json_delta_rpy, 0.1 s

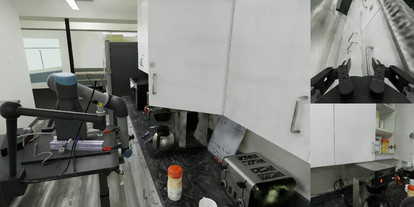R 334 574 -110, 24 78 -59, 85 12 51, 50. Camera 396 -1138 756, 11 96 -28, 99 -11 0

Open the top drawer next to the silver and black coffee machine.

{}
